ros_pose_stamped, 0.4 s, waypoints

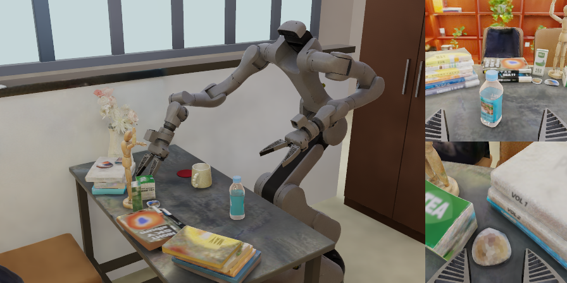R 700 -175 42, 61 11 -79, 19 -98 0, 70. L 340 268 199, 93 1 -37, 2 -100 0, 119. Camera 1450 1490 868, -52 -78 -34, -83 56 0
right_pose: {position: {x: 0.7000, y: -0.1753, z: 0.0419}, orientation: {x: -0.941, y: -0.090, z: -0.325, w: 0.029}}
right_gripper: {position: 0.0702}
left_pose: {position: {x: 0.3404, y: 0.2679, z: 0.1993}, orientation: {x: -0.827, y: -0.007, z: -0.562, w: 0.003}}
left_gripper: {position: 0.1192}

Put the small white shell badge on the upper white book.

right_pose: {position: {x: 0.7088, y: -0.1759, z: 0.0367}, orientation: {x: -0.941, y: -0.100, z: -0.321, w: 0.032}}
right_gripper: {position: 0.0708}
left_gripper: {position: 0.1190}
